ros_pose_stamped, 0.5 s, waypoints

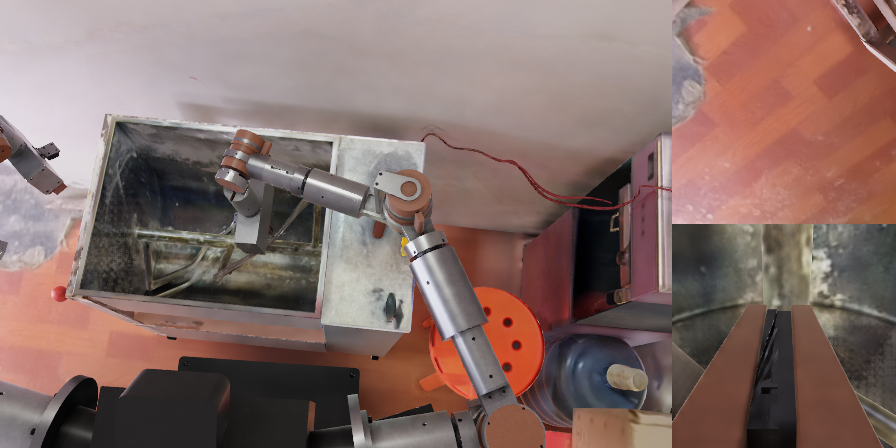R 396 -3 -37, -1 -11 -99, 100 -3 -1, 0. L 464 456 30, 0 0 -100, -68 -73 0, 72. Camera 34 -179 1265, 28 2 -96, 7 -100 0
right_pose: {position: {x: 0.3959, y: -0.0027, z: -0.0372}, orientation: {x: 0.717, y: 0.695, z: -0.041, w: 0.034}}
right_gripper: {position: 0.0000}
left_pose: {position: {x: 0.4637, y: 0.4560, z: 0.0297}, orientation: {x: -0.931, y: 0.365, z: -0.002, w: 0.000}}
left_gripper: {position: 0.0719}

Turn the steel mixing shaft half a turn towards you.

right_pose: {position: {x: 0.3675, y: 0.0002, z: -0.0427}, orientation: {x: 0.715, y: 0.696, z: -0.055, w: 0.021}}
left_pose: {position: {x: 0.4637, y: 0.4560, z: 0.0297}, orientation: {x: -0.931, y: 0.365, z: -0.003, w: 0.000}}
